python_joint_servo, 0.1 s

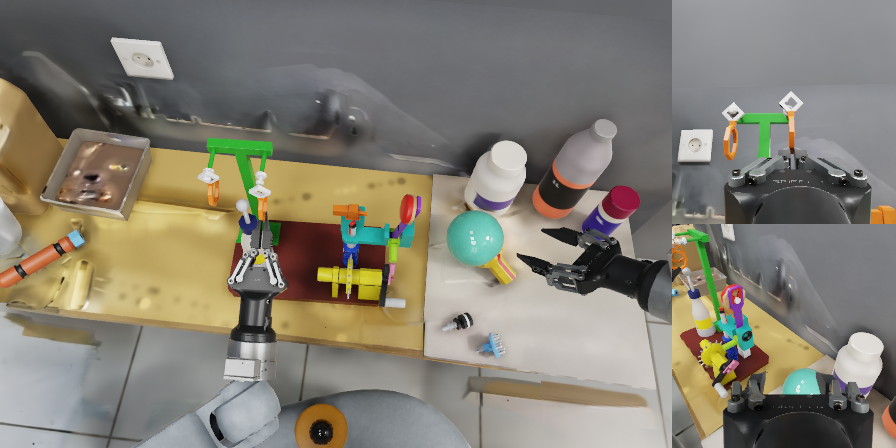R joints -149 36 100 123 59 -19 -33, 354 -381 253, 71 41 -58, 50 -86 0, 60. L joints 47 -53 41 -106 -13 -26 -54, 493 18 256, 90 -28 34, -30 -95 0, 6. Camera 84 -4 991, 45 -10 -89, -23 -97 0
right.servo_j([-2.598, 0.625, 1.744, 2.142, 1.037, -0.331, -0.578])
right.gripper.move(0.060)
left.servo_j([0.824, -0.918, 0.714, -1.849, -0.222, -0.454, -0.935])
left.gripper.move(0.006)

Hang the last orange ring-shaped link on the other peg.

right.gripper.move(0.061)
left.servo_j([0.824, -0.919, 0.711, -1.846, -0.222, -0.452, -0.938])
left.gripper.move(0.000)
